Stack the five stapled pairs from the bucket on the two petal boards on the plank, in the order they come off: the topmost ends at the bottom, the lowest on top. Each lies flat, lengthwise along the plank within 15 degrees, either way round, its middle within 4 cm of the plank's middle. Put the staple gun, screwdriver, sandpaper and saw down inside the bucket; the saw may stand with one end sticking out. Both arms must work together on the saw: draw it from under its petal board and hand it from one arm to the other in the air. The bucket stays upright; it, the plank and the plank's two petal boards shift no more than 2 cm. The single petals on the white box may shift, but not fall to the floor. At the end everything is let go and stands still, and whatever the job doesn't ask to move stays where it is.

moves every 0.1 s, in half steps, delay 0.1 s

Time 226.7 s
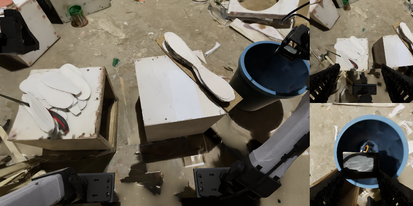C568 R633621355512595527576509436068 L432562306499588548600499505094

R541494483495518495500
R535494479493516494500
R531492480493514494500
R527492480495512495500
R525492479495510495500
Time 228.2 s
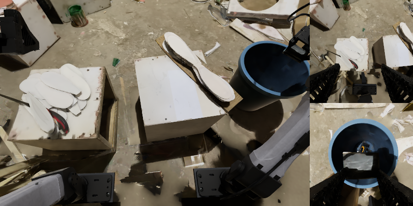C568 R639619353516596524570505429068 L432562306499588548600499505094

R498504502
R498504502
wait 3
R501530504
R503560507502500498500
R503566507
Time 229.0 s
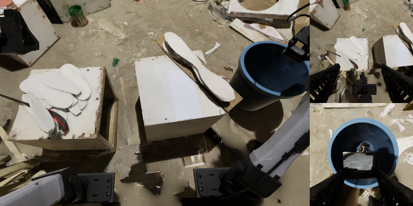C568 R639621353516596523570505429068 L432562306499588548600499505094

R508574512505500497500
R517568524512498492500
R517556524512498491500
R516572522510498492500
R515578524510498492500
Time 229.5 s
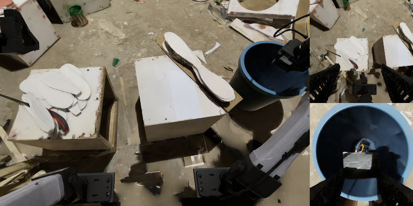C568 R639636352515597521570505429068 L432562306499588548600499505094

R516564522510498492500
R514572520510498494500
R516574522512498492500
R514564522512498492500
R512572519510498494500
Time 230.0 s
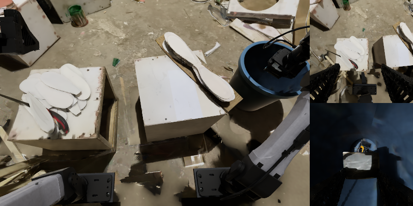C568 R640650353517596523570505429068 L432562306499588548600499505094

R514576520510498494500
R514562520510498494500
R511570517510498494500
R511574515510498494500
R511564515510498494500
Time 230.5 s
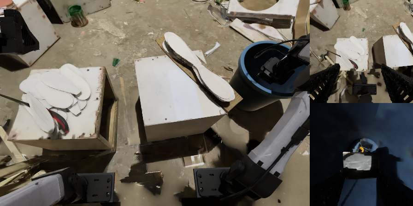C568 R641664354518595524570505429068 L432562306499588548600499505094

R511570515510498494500
R513570517510498494500
R517566524510498494500
R520562527509498496500
R522530532512498494500
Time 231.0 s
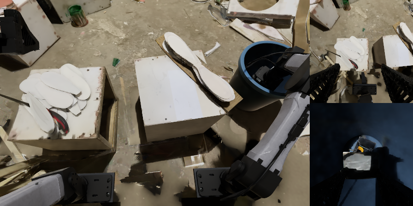C568 R641680354517596524570505429068 L432562306499588548600499505094

R523514534512498492500
R523508534512498492500
R525512534512498492500
R517512524510498494500
R513514517507498495500
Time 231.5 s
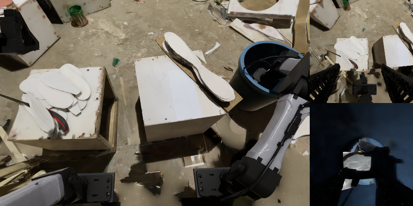C568 R643686357519595525570505429068 L432562306499588548600499505094

R514510520509498496500
R517508524509498496500
R516508522509498496500
R514510522507498495500
R511510517507498497500
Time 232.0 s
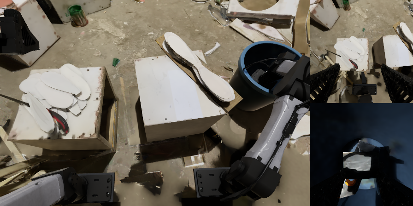C568 R644690358519595526570505429068 L432562306499588548600499505094

R511506515507498497500
R508502512
R508498512
R508496510
R506498510
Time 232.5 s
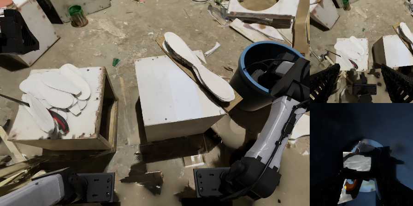C568 R644691359520594527570506429068 L432562306499588548600499505094

R506498510
R506498508
R506496508
R506496508
R505496505
R503498503
hold
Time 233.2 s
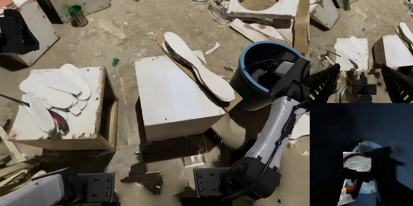C568 R645691360521594528570506429068 L432562306499588548600499505094

hold
hold
hold
R498500500500500500514 L500500500500500500462
R498500500500500500514 L500500500500500500462
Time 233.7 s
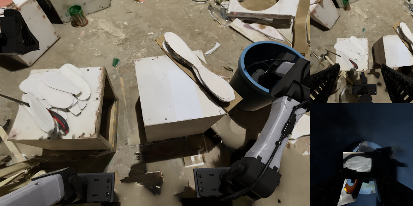C568 R645691360520594529571506429070 L432562306499588548600499505086

R498500500500500500510 L500500500500500500479
hold
hold
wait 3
R495476497
R493452496
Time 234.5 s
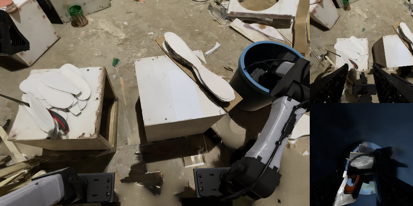C568 R646691360521593529571506429082 L432562306499588548600499505057

R495418497
R505370513
R513350523508500494500
R511346523507500495500
R502358511
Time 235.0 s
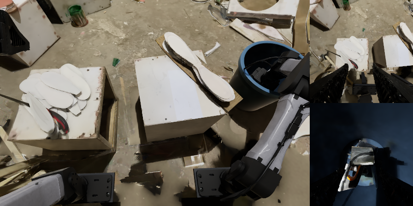C568 R645680359521593529571506429082 L432562306499588548600499505057

R491370496
R488400491
R488396491
R486390491
R484376488
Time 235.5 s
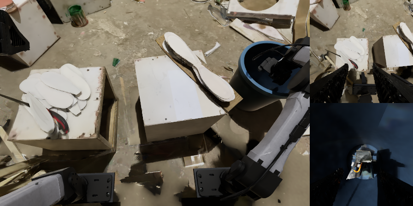C568 R645667359521593529571506429082 L432562306499588548600499505057

R489386493
R489380493
R488380491
R484374488
R487386493
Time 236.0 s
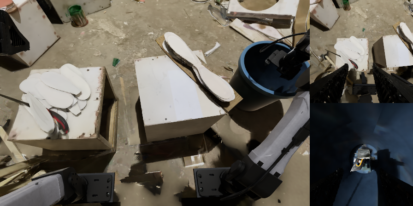C568 R643654357520594528570506429082 L432562306499588548600499505057

R492372498
R492362498
R490350498
R490368498
R485366493
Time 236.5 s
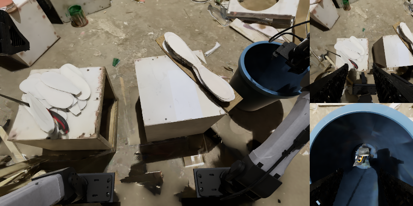C568 R643640357519594528570506429082 L432562306499588548600499505057

R476368486
R473364484
R456364478505500503500
R437370471509500506500
R425384469510500510500
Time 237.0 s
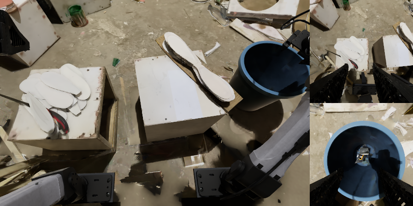C568 R641625355519594529571507430082 L432562306499588548600499505057

R409408467511500515500
R400428469512500519500
R393442467512500521500
R422442484515500514500
R426434491520500513500
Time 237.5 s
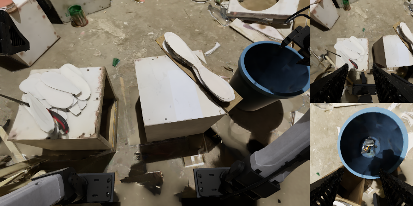C568 R626615347509595531570516430082 L432562306499588548600499505057

R424430491522502511500
R411428484522500513500
R428432492520500511500
R427430496520500511500
R424436491520502513500
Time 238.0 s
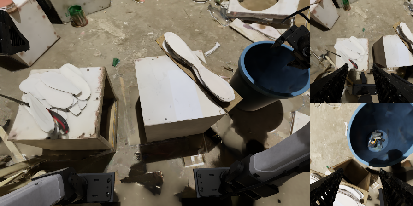C568 R613610343501593537568526432082 L432562306499588548600499505057

R408440479519500517500
R425442485518500512500
R427438488520500513500 L498524489498492500500
R423440487522502513500 L497550477498484500500
R407442477521500517500 L493568468498476500500
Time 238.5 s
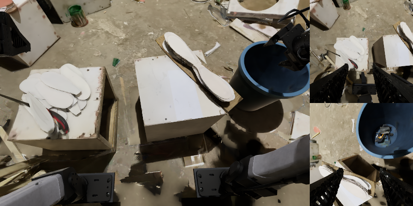C568 R601605339493590543566536434082 L432564305499589546600498506057

R423444485517500514500 L492542480505478503500
R427440489520500513500 L489534487509476504500
R423444485519502515500 L486542489509474506500
R408448473518500519500 L484560480505470505500
R426448481517500516500 L485542486505476505500
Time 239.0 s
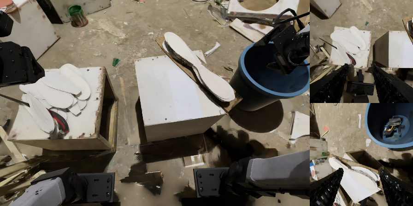C568 R587601334485586548563546437082 L432577298495590542598497518057

R428444484519500515500 L484538488507474506500
R424448483517502516500 L484544488509472506500
R408450473516500518500 L484562478505470505500
R426450481517500516500 L485542484505476505500
R429448480517502516500 L482540488507474506500
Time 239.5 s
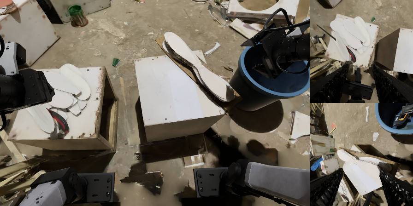C568 R573595330478582553559555441082 L432590292489591539595498531057

R427450479516502518500 L482546488507472506500
R410450471518500520500 L485564476505470505500
R429454480517500516500 L485544484505476505500
R431452480517502516500 L483542486507474506500
R429452480516502518500 L481546485506472508500
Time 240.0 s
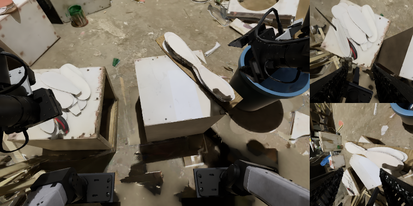C568 R560590325470576558555563445082 L431601287484592536590499544057

R418454473516502520500 L483560478505470507500
R435454479517502516500 L485546484505476507500
R446454484517504516500 L484536490507476506500
R456460488513506513500 L483528494507478506500
R458464486514504511500 L484530490505480505500
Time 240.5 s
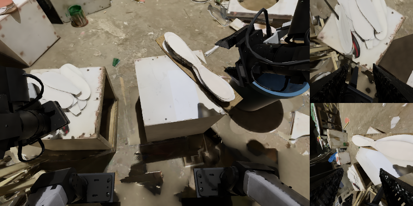C568 R547586321463570561549571449082 L430611282479592533584499555057

R464466488512506509500 L485526493505482507500
R475468492513506507500 L485520493505484507500
R481470494511508505500 L487516495505486507500
R487472495511508505500 L486514497505488507500
R487472495512506503500 L487514495503490507500
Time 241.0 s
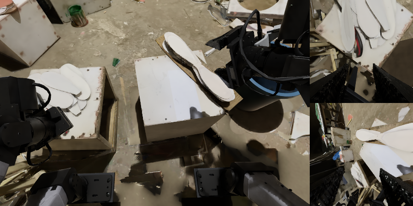C568 R540584318458566562545575451082 L430617280477592531579499561057

R487472495512506503500 L487514495503490507500
R487472495512506503500 L487512495503490507500
R491474496512506503500 L488508497503492507500
R498474500512506503500 L488504499503494507500
R502476500512506501500 L490502500503494507500
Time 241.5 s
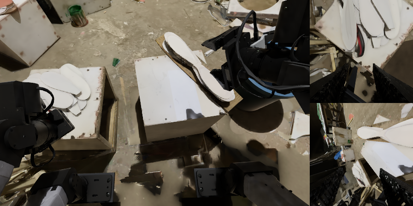C568 R537583317457565563543576452082 L429619279476592530577500564057

R502476500510504500500 L490502500503494507500
R502478500510504500500 L490502500503496507500
R502476500510504500500 L490502500503496507500
R502480500508504500500 L492500500503496507500
R500486500506502499500 L494498501
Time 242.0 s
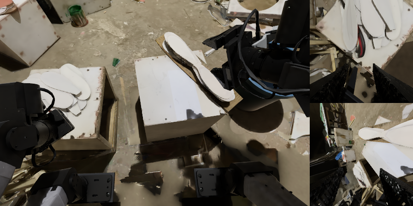C568 R537581317458563565542578453082 L429619279474592530576500565057

R500496500 L496498501
hold
hold
hold
hold
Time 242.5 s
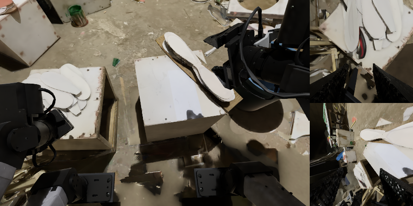C568 R537580317458561567542578454082 L428619279472591531575501566057

L498526508500498498500
L496546516500494498500
L497544514498494498500
L493536521
L488532524
L490526518
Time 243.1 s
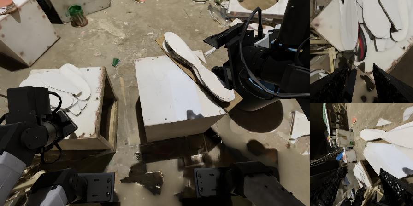C568 R537580317458561567542578455082 L428626280472591530574501567057

L490524516
L490520518
L490524516
L493518513
L493514513
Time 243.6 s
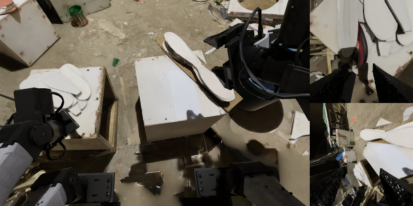C568 R537580317458561567542578454082 L426631282471591529572501569057

L493512515
L491514512
L493516513
L495516513
L500514510498506498500
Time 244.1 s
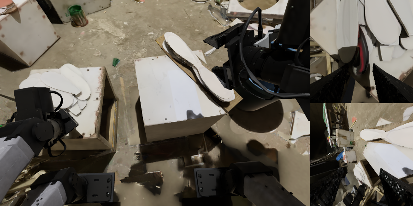C568 R537580317458561567542578454082 L424633284470591529572501569057

L503510507498506498500
L503506505498506498500
L503506503498506498500
L504506501497504495500
L504508499497504495500
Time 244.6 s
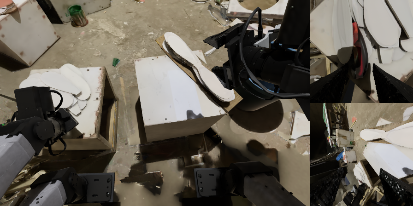C568 R537580317458561567542578454082 L423634285469590530573501569057

L504506499497504495500
L506504501
L506502501
L504500501
hold
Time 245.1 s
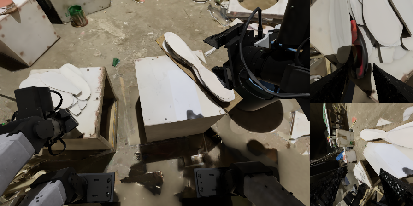C568 R537580317458561567542578454082 L424635285472591530574501567057

hold
hold
hold
L500500500500500500460
L500500500500500500460
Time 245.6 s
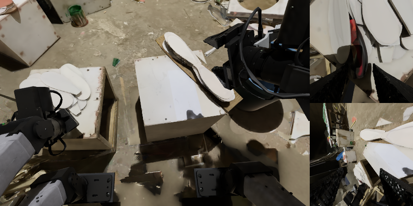C568 R537580317458561567542578454082 L424635285472591530574501567047

L500500500500500500463
L500500500500500500468
L500500500500500500468
L500500500500500500468
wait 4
L501480504500498500490
L502462509500496500490
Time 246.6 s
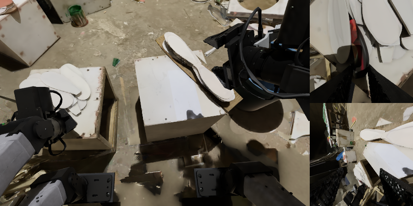C568 R537580317458561567542578454082 L424635285472591530574501567034

L510460529500482500490
L516464549502468502490
L515476559501456504490
L503482558501446506490
L484478560504452509490
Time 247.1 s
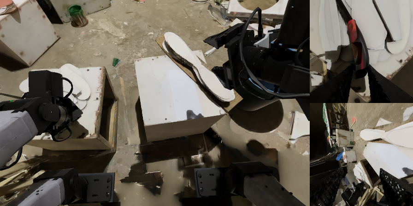C568 R537580317458561567542578454082 L428632293473593525568500573034

L473476564506464510490
L465476562504478511490
L461476563504486511490
L458476568504490511490
L454478567504492511490
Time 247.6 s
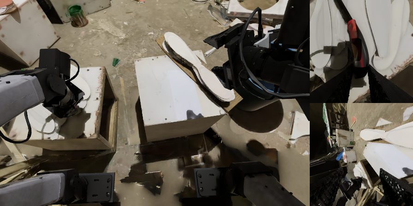C568 R537580317458561567542578454082 L427631305470593521556500583034

L457478570504494511490
L459478573504498511490
L469470573504504511490
L476464568502508511490
L490452563502516511490
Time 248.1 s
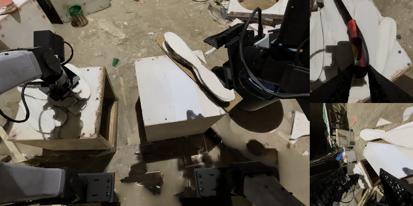C568 R537580317458561567542578454082 L422629318468592522555499584034

L500448553498520508490
L508448545494524507490
L515452542493526505490
L515470526491520504490
L514484509491514504490
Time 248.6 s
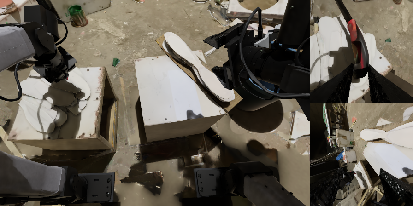C568 R537580317458561567542578454082 L421619330468590529563498577034

L509496496491508502490
L505498495491504502490
L504498499495504503490
L504496501
L503494503
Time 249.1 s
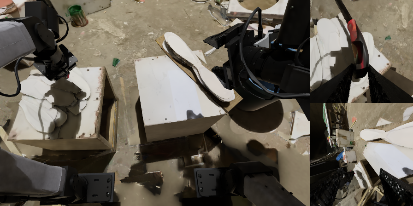C568 R537580317458561567542578454082 L422619330470591527566500575034

L500494502
L498496502
L496498499
L496500499
L496498501
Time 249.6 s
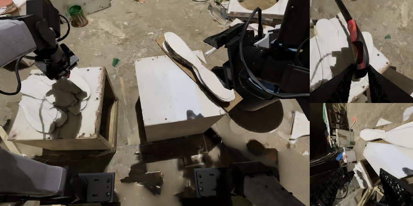C568 R537580317458561567542578454082 L423618330470591527567501574034

L496498501
L496498501
hold
hold
hold
hold
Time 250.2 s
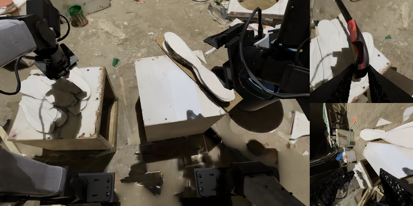C568 R537580317458561567542578454082 L422618330469591527567501574034

L527486498505512495490
L553470494510526492490
L557468492510526490490
L571456487515534487490
L577452487518536484490
L571462483514532485490
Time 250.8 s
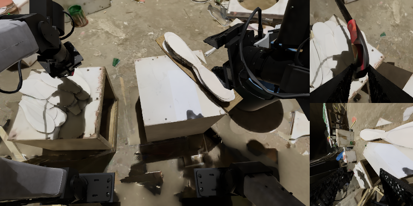C568 R537580317458561567542578454082 L429614330473590533576498565034

L579460487517536481490
L583460486517540481490
L573466484514534483490
L581458488515538479490
L585456487516540477490
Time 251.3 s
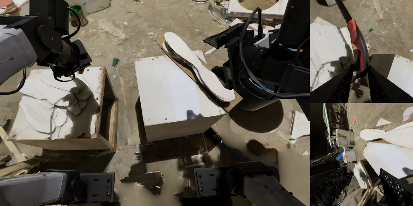C568 R537580317458561567542578454082 L442607329486589544587490548034

L575464484511536478490
L582458482512538476490
L587456479510542474490
L578458481510538476490
L586448483512540474490
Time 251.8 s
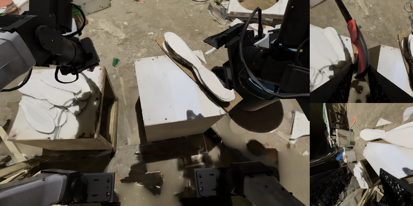C568 R537580317458561567542578454082 L454602327503588548594481529034

L592438484512542472490
L583438488514538474490
L591436488515542471490
L596440485513544468490
L583446486512538472490
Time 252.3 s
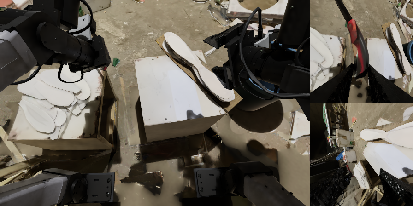C568 R537580317458561567542578454082 L466597325520586547595472510034

L592452484509542469490
L598460483508546467490
L584464484507538471490
L592472484503542468490
L600478486502546466490
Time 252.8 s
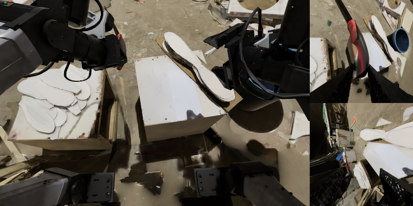C568 R537580317458561567542578454082 L479593323538582543592462491034

L584478490503538470490
L593476488502542466490
L601468490504546464490
L588466493506540466490
L595468489502544466490
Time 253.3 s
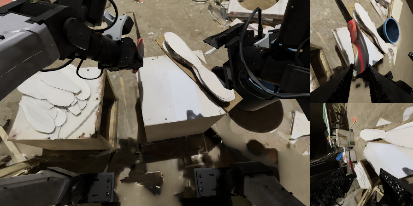C568 R537580317458561567542578454082 L492595321553579530585453476034

L600466486498546463490
L587464489500538465490
L587470479495540466490
L579470477493538468490
L583468480493540468490
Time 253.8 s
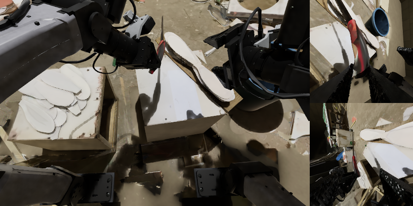C568 R537580317458561567542578454082 L505594320565574516574444462034

L563472475492532472490
L554474471492528473490
L548474470492526473490
L549474474492526473490
L545476473491524475490
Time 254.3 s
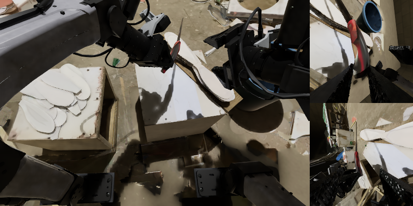C568 R537580317458561567542578454082 L513593320571570506565439455034

L541476474491522477490
L539474474491522477490
L538472476491522477490
L538474476491522477490
L532476475491518477490
